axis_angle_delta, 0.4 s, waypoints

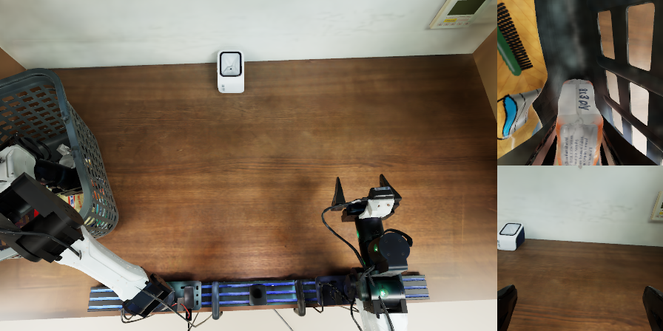R 244 -247 202, 100 0 -6, 0 -100 5, 95. L 297 459 61, 3 -32 -95, 13 -94 32, 31. Camera 34 17 895, 35 0 -94, -3 -100 -1

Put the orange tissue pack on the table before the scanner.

right position: 0.0 0.0 0.0
left position: 0.0 0.0 -0.1; rotation: -0.27 0.49 0.83 0.3; gripper: 1.4
